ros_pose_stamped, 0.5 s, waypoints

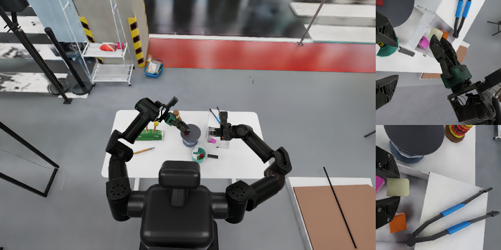R 538 -224 176, 48 14 -87, 10 -99 -11, 31. L 491 -43 286, -23 -81 -54, -84 -12 53, 49. Camera -169 -22 1339, 55 -1 -83, 1 -100 2
right_pose: {position: {x: 0.5385, y: -0.2242, z: 0.1764}, orientation: {x: -0.965, y: -0.037, z: -0.250, w: 0.065}}
right_gripper: {position: 0.0307}
left_pose: {position: {x: 0.4907, y: -0.0426, z: 0.2862}, orientation: {x: 0.734, y: -0.481, z: 0.145, w: 0.456}}
left_gripper: {position: 0.0494}

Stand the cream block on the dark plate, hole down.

right_pose: {position: {x: 0.5388, y: -0.2029, z: 0.2151}, orientation: {x: -0.935, y: -0.053, z: -0.346, w: 0.056}}
right_gripper: {position: 0.0000}
left_pose: {position: {x: 0.4907, y: -0.0426, z: 0.2863}, orientation: {x: 0.734, y: -0.481, z: 0.145, w: 0.456}}
left_gripper: {position: 0.0504}
